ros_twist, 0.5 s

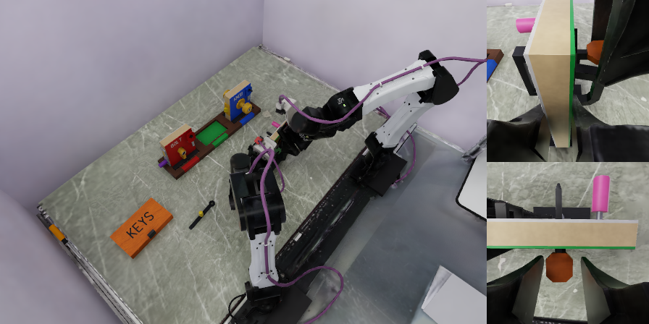R 232 -83 142, 69 8 -72, 10 -99 -1, 46. L 268 -52 100, 9 -99 -6, -99 -8 -7, 20. Camera -47 446 939, 36 -41 -84, -75 -67 0

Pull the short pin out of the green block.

right_twist: {linear: {x: -0.004, y: 0.002, z: 0.006}, angular: {x: 0.00, y: 0.00, z: 0.00}}
right_gripper: {position: 0.046}
left_twist: {linear: {x: 0.000, y: 0.000, z: 0.000}, angular: {x: 0.00, y: 0.00, z: 0.00}}
left_gripper: {position: 0.000}
